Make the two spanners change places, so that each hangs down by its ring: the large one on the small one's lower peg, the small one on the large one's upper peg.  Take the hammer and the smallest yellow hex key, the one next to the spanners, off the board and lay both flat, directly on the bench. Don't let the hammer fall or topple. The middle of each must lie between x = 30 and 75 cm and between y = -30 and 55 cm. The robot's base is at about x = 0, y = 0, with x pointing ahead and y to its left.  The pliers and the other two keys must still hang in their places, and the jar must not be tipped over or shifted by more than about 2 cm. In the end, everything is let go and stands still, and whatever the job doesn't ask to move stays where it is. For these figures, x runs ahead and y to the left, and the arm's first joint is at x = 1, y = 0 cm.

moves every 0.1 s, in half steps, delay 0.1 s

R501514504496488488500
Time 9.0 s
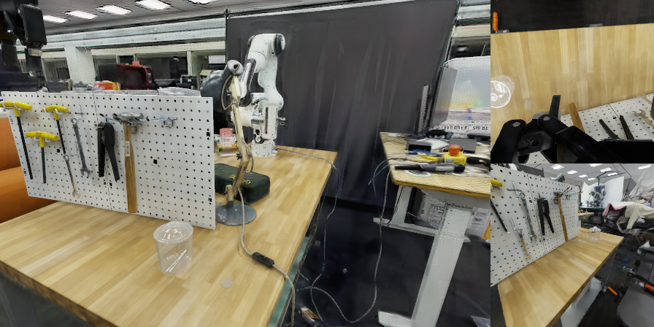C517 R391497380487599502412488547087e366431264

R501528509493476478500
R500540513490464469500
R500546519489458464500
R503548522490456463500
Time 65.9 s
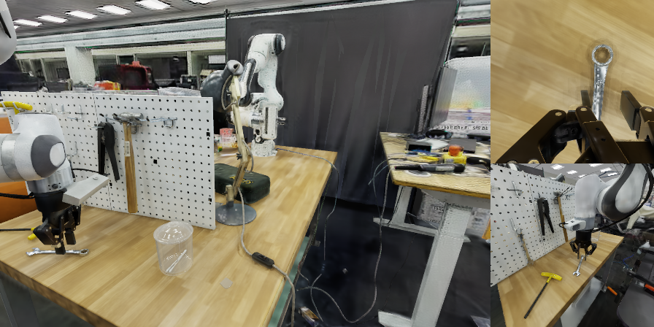C517 R381607392500600500501500400035e394450326

R495524509
R495520509
R495516509
R497514509
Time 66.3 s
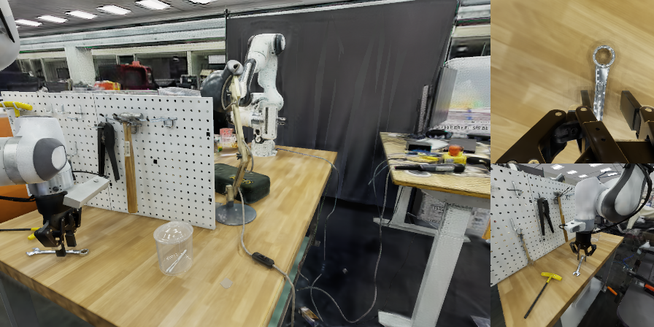C517 R381608392499600500501500400035e395451328

R495514509
R495514507
R496512505
R499506504
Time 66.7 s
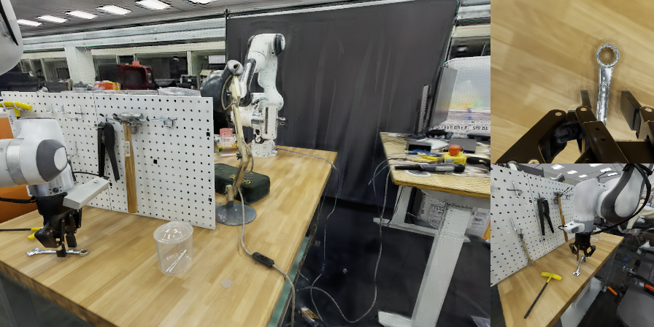C517 R380610393500600500500500400035e395452329

hold
hold
R503496499
R501496498
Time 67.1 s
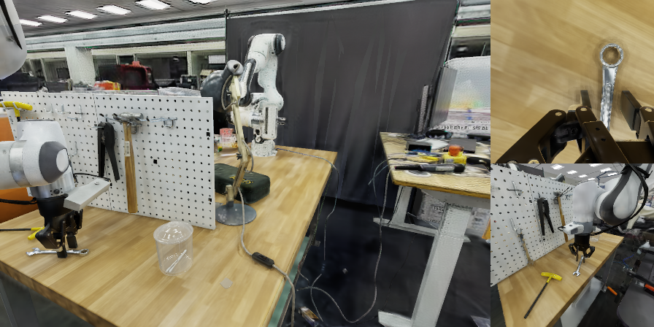C517 R380611393500600500499500400035e395453330

R501496496
R501496496
R501496496
R501496496
R501496496
R501496496
R501496496
R501496496
R501496496
R501498496
R501498496
R501498496
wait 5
R500502500500500500464
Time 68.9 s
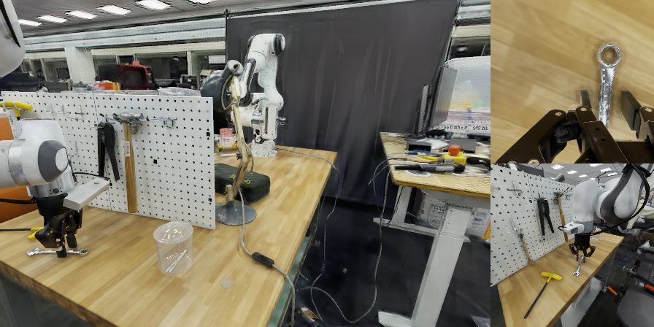C517 R380610393500600500500500400035e395452329

R500502500500500500464
R500502500500500500467
R500502500500500500478
R500502500500500500488
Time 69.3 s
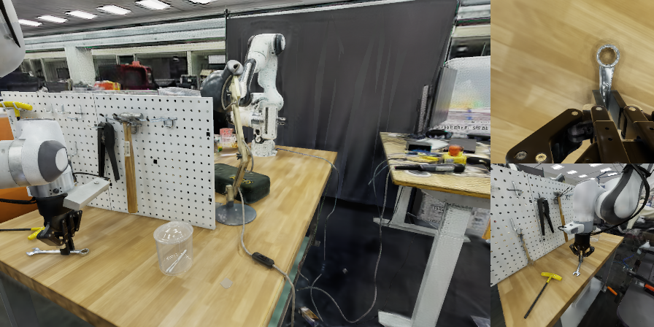C517 R380610393500600500499500400012e395452329

R500502500500500500488
R500502500500500500488
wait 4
R499474502
R497448501
R493414508507492492490
R488386511513486481490
R482386511519478471490
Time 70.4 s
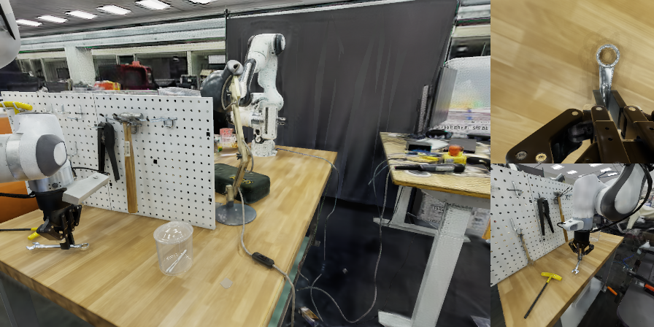C517 R380605395501600503500503400012e394449326

R478394509521474463490
R475408510525474460490
R476420513526476461490
R480426516526476462490
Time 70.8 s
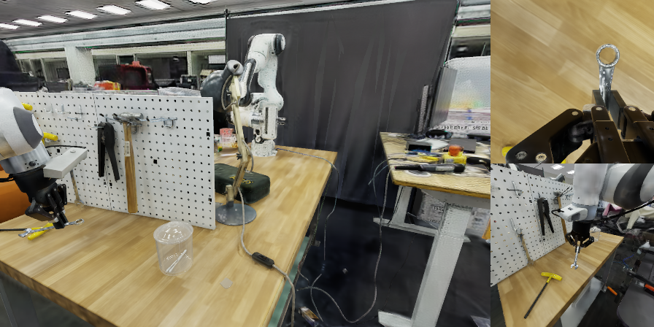C517 R376591398516597516516513402012e384441317

R482428521528476463490
R483428524528478461490
R482428528530478462490
R479428529530478462490
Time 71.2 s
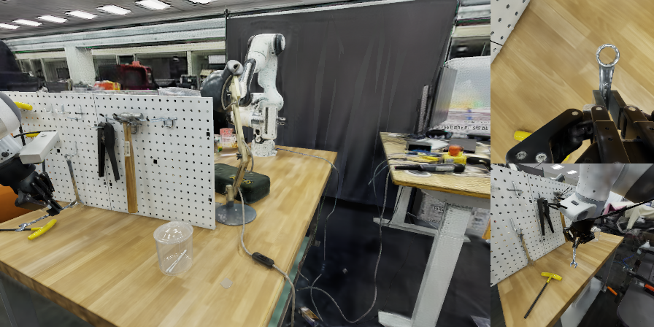C517 R373583401530590532534521408012e377437312

R477426528530476462490
R477426528530476462490
R474424527532476462490
R473424529532476462490
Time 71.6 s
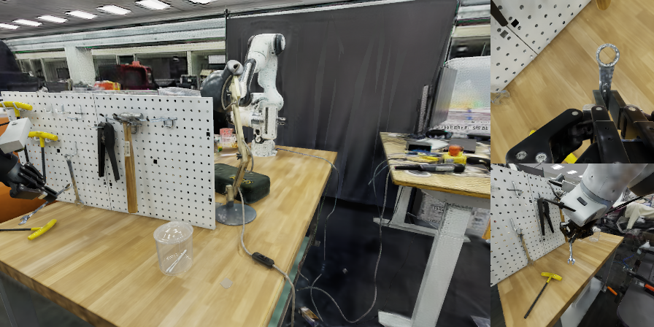C517 R370574405540577549551526418012e372435307

R471424528532476462490
R471424528532476462490
R470424526534474463490
R470426526533474465490
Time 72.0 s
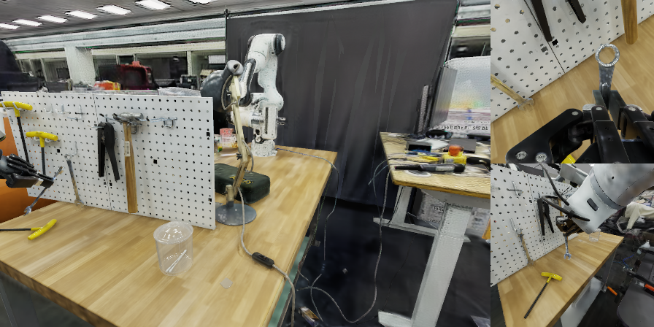C517 R366565409545561565567525430012e369434303

R468426525533474465490
R470426526531474464490
R467424527531474464490
R469426536533474465490
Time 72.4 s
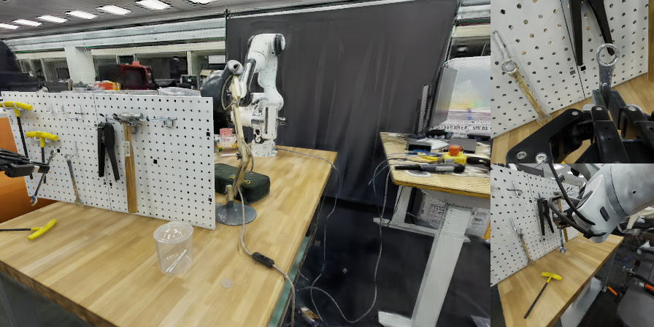C517 R363556413544541580581520445012e367433301

R470426543533474465490
R476432557533474467490
R479438571531474466490
R484460558523482476490
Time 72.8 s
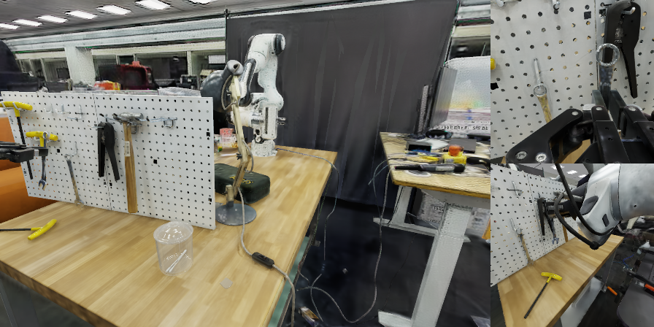C517 R359544420535517592592510463012e366434301

R491472569518486479490
R494476578517488481490
R497476582517490483490
R502484579512494485490
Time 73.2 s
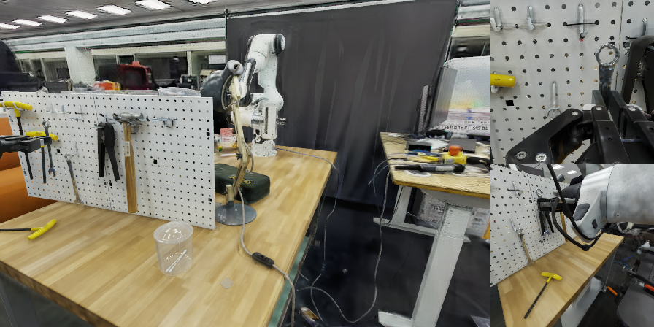C517 R358539427529507596595505471012e367435305

R504492573508496488490
R505494565505498491490
R501496551505500493490
R501498545502502494490
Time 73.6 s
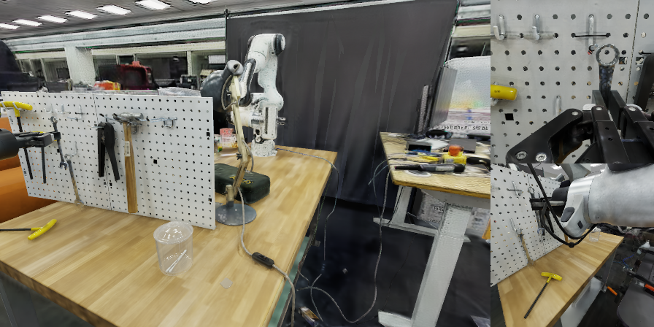C517 R359538435526502597597502474012e368437310

R501498540
R503498541
R503498541
R505500542
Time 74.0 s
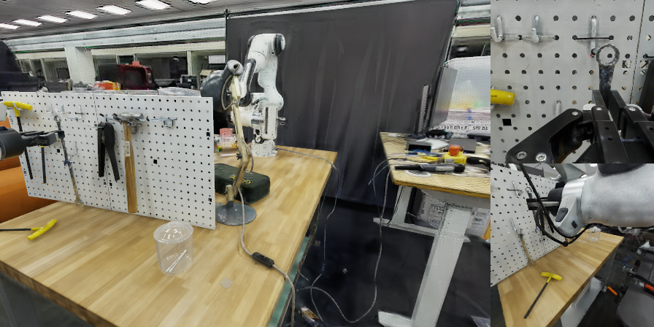C517 R359538437526501597597501474012e369438312

R505502542
R503502535
R500504530
R498502525
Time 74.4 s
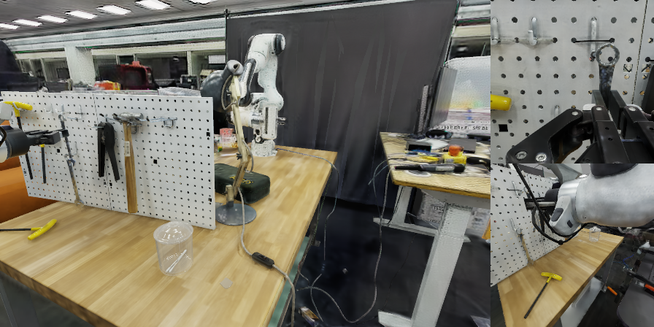C517 R360537440526500597597501474012e369439314

R497502522
R497502520
R497502520
R498502518
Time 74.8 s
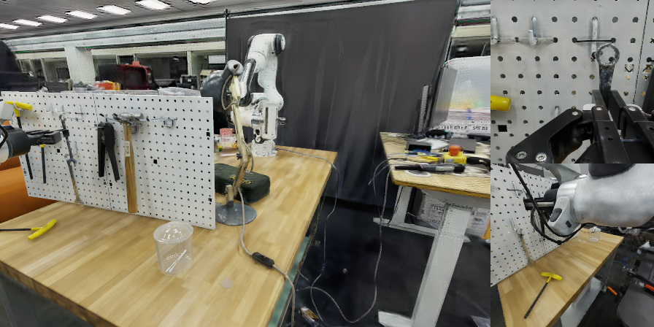C517 R360537441526500597597501474012e369439315

R497502514
R497502508
hold
hold
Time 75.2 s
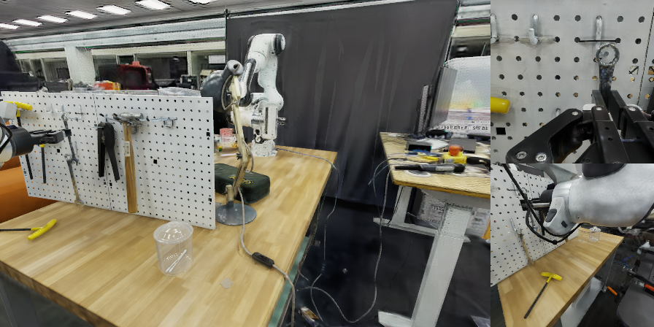C517 R360538443526500596596500474012e369440316

R499498496
R501498496
R501498496
R501498496
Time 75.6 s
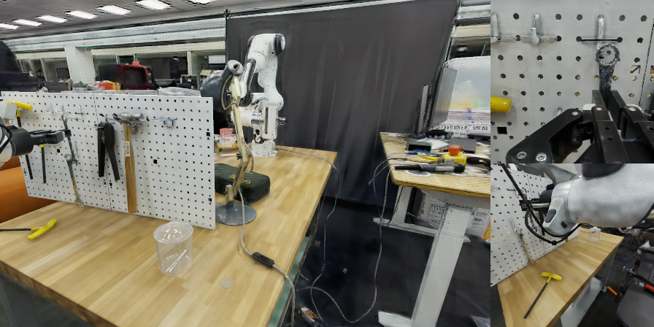C517 R360538443526501596596500474012e369440316

R501498496
R501498496
R501498496
R501498496
R501498496
R501498496
R501498496
R501498496
R501498496
R501498496
R501498496
R503500503
R505504510
R509506518
R509508524
R508512530
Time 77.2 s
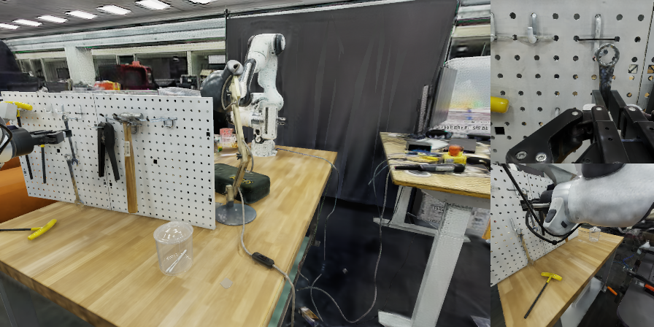C517 R361538443527501596596500473012e369440316

R505514535
R502516537
R501520539
R501522539
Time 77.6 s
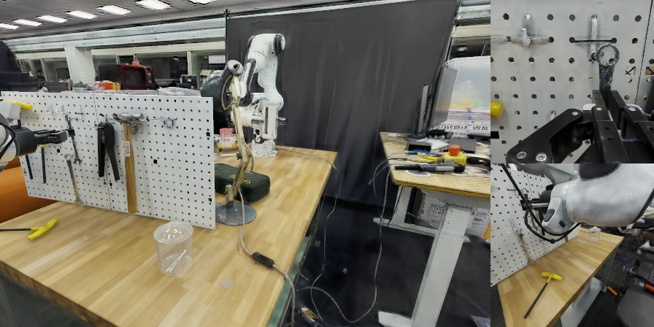C517 R362538445528500596596500472012e370440317

R501522539
R501518534
R498516529
R497514527
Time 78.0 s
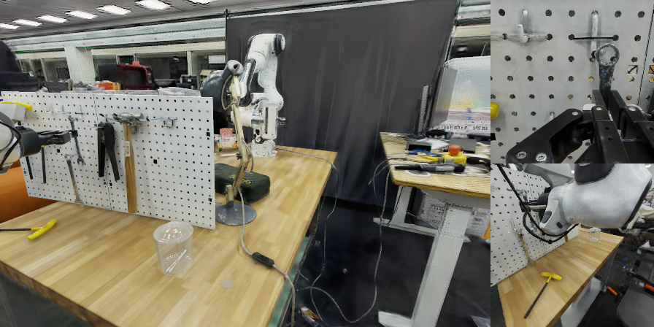C517 R363539447528500596596500472012e370442319

R496514524
R497514522
R498512518
R497510514
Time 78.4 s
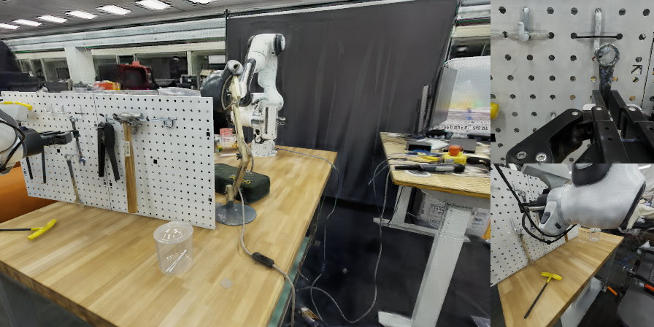C517 R363540449527500596596500473012e371442320

R497506508
R497502503
R497500497
R498500495
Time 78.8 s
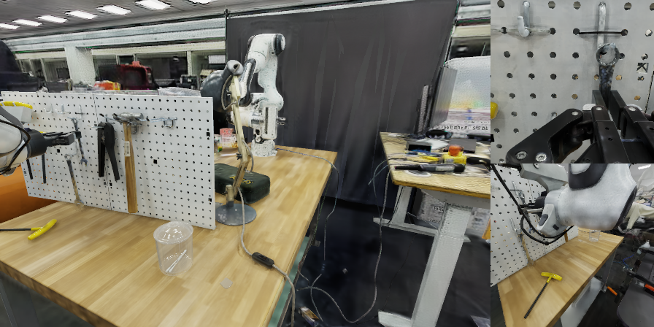C517 R363541451527500596596500473012e371443322

R498500495
R498500495
R498500495
R498500495
R498500495
R498500495
R498500495
R498500495
R498500495
R499500496
R499502496
R501502496
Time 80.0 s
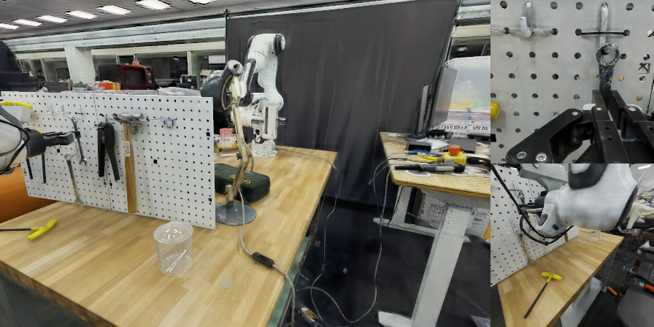C517 R362541451526500596596500474012e371443322

R501502496
R501502496500500500522
R501502496500500500522
R501502496500500500522
R504496501502500501512
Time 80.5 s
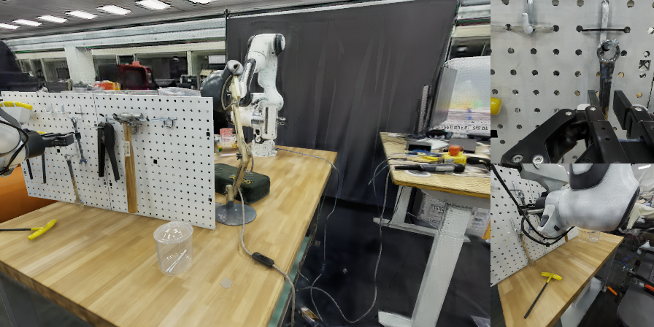C517 R362542450526501597597499474026e371443322

R507490505
R506490506
R504490506
R502490505
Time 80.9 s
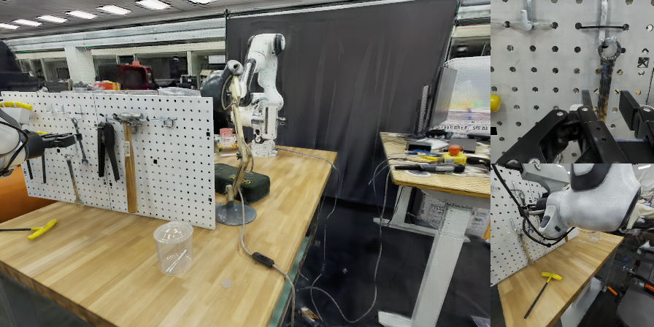C517 R362542449526501597597499474033e370443322

R502492505
R501496504
R501498504
hold
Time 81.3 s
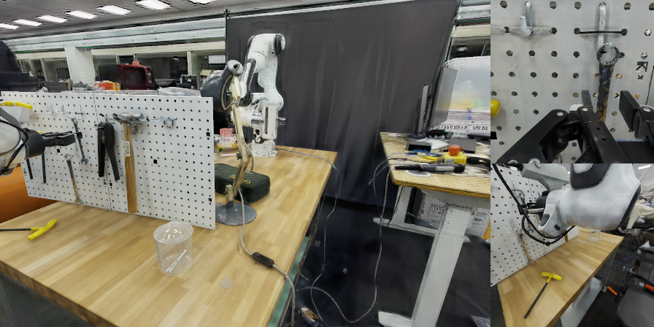C517 R362541450526500597597500474033e370443321

R493500477
R487502451
R492502421500502500526
R499498398497502501526
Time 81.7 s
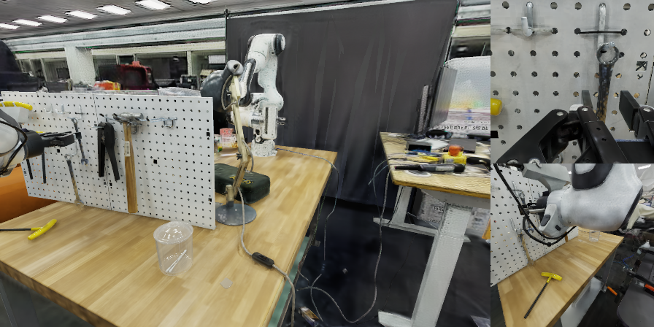C517 R362541448526500597597500474035e370442320

R509494389497504501524
R537488401496506501513
R563486416496508501500
R583486427496510501500
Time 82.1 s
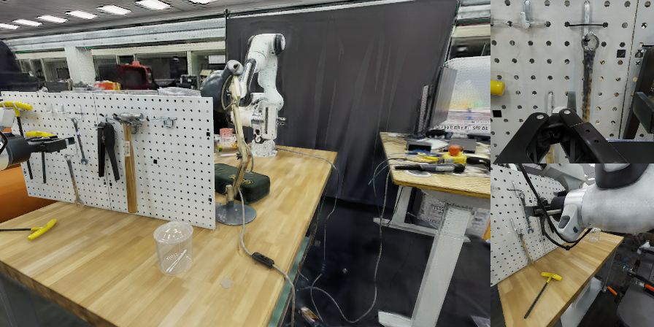C517 R363542436526502597597500474059e370439314

R570492446495510502500
R571496453493508502500
R573498455490506503500
R583500455490506503500
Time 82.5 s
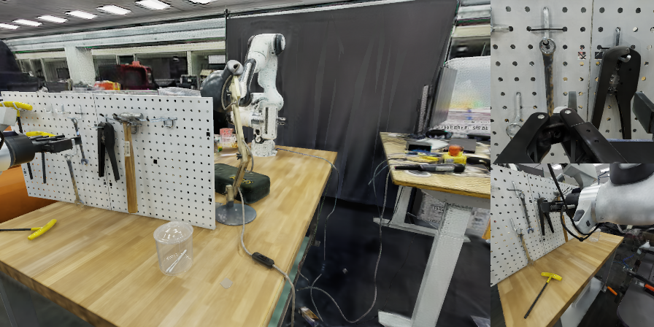C517 R374540430531503595595500469059e371436308

R566500462491504501500
R569500460491504501500
R569500460490504503500
R581500456490506503500
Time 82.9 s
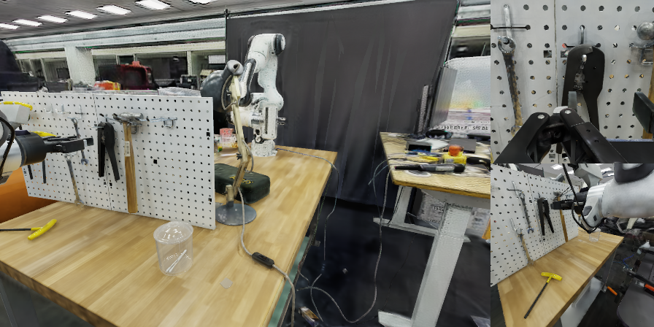C517 R386540426534506594594500466059e373434303

R564500463492504504500
R567500472493504502500
R570502482492504504500
R562504488492504504500
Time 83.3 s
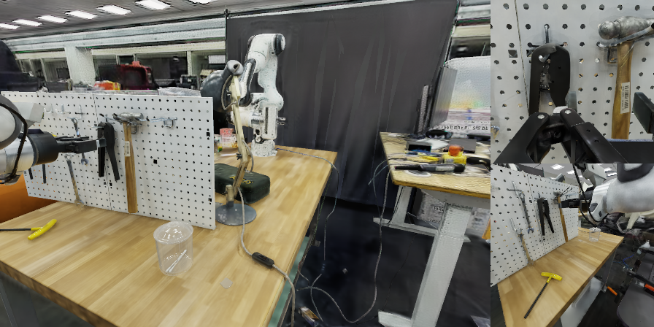C517 R397540422536509593593500464059e375433299

R558508510493504502500
R550510532493502502500
R531510534
R526518547
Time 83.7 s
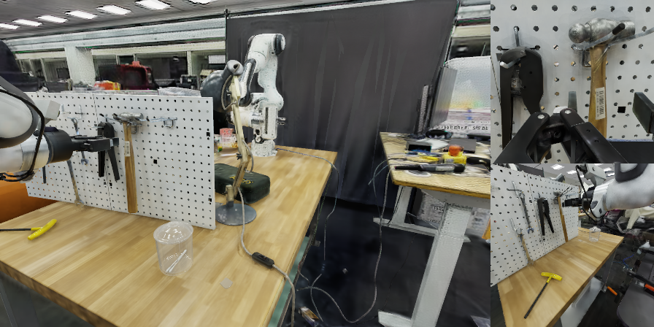C517 R406539423538510592592500462059e377433299

R521524550
R518528553
R515528543
R514528539
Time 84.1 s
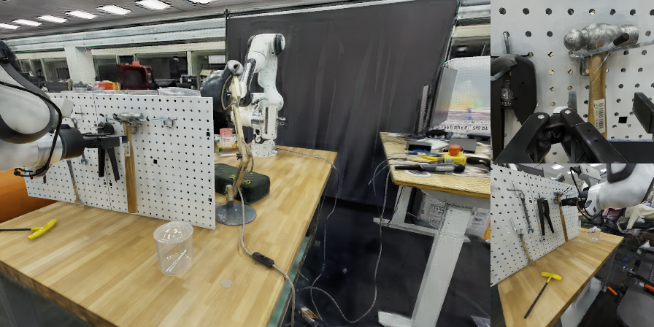C517 R409539429538510592592500462059e378434303

R512526534
R512522532
R510522531
R509522529
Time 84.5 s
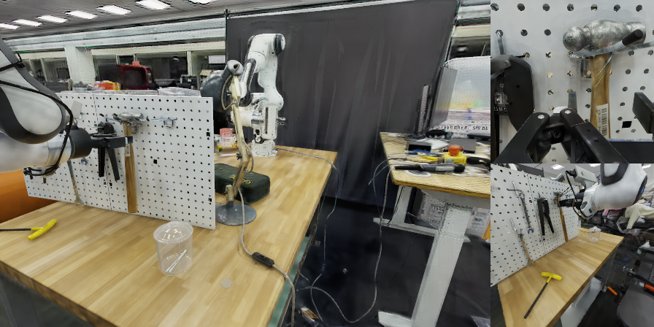C517 R410540432538510592592500462059e379435306

R509522529
R510522527
R507520522
R505520517
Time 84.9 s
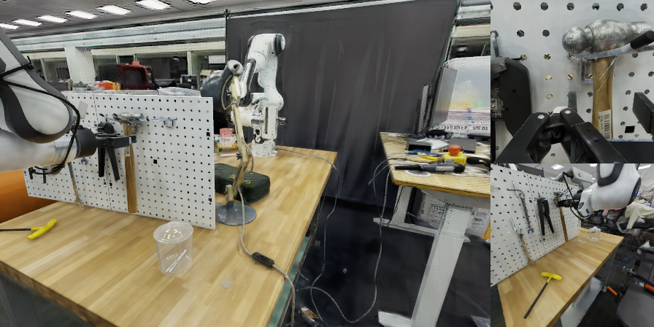C517 R412540435538510592592500462059e380436308

R502518511
R501518509
R501518509
R502516507
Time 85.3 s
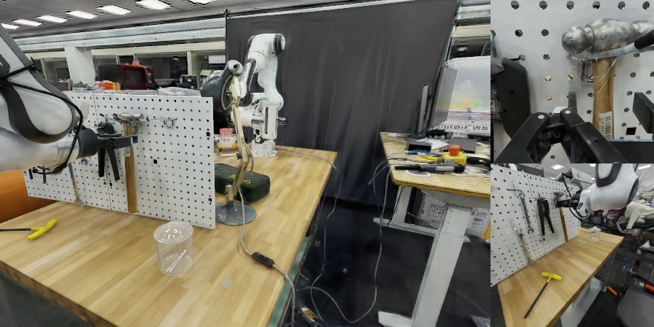C517 R412540436538510592592501462059e381437309

R502514507
R502510505
R501506503
hold
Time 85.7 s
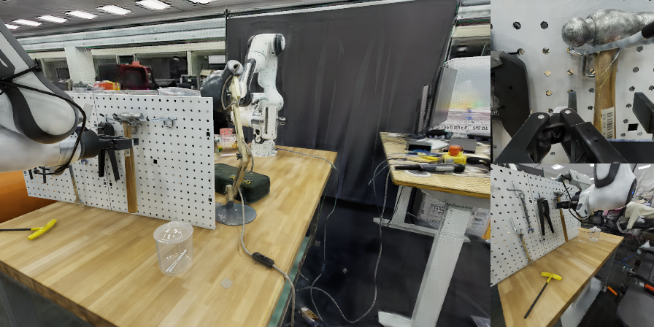C517 R412542437538512592592501462059e381437310

hold
hold
hold
hold
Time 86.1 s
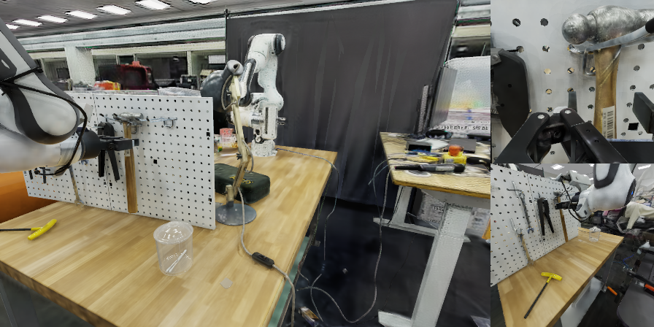C517 R412543437538513592592500462059e381437311

hold
hold
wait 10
R498498499502500501460
R498498499502500501460
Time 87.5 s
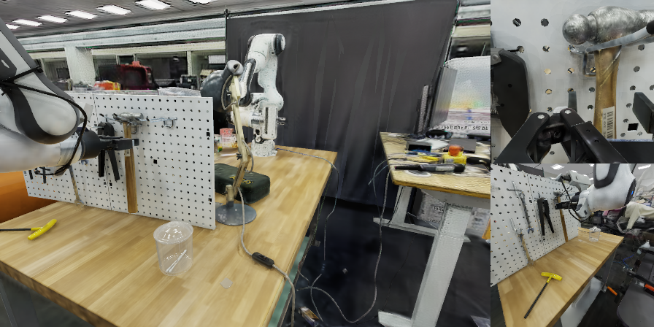C517 R412543437538513592592500462057e381437311

R499498497502500501460
R499498497502500501460
R499500497500500500464
R501500498500500500474
